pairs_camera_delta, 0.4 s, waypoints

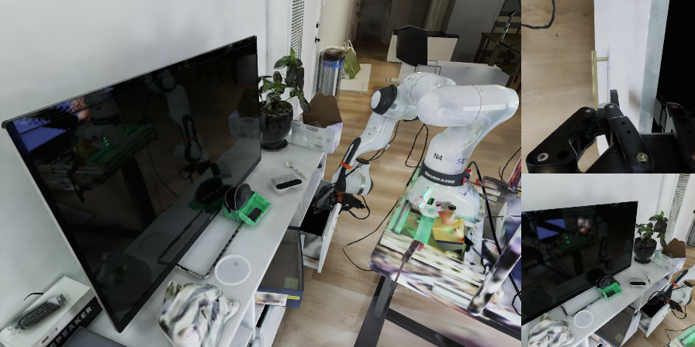R 410 201 1569, -20 76 62, -90 -40 20, 38. Camera 1301, 0 -83 -56

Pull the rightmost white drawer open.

position x=+71 y=+14 z=-32 rotation rx=-3.3 ry=+3.0 rz=-4.6 grip=-1
